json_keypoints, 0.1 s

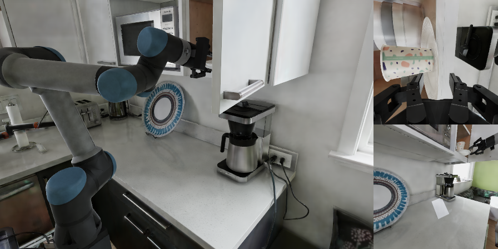R 489 -214 568, 96 0 -26, -26 1 -96, 42. Camera -190 -679 636, 71 61 -35, 64 -76 -3
{"arm": {"points": [373.7, -213.8, 599.9, 497.7, -214.3, 598.3, 481.3, -213.8, 538.2]}}

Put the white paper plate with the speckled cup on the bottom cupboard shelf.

{"arm": {"points": [367.8, -213.4, 601.0, 497.1, -214.0, 618.6, 469.9, -213.1, 519.7]}}
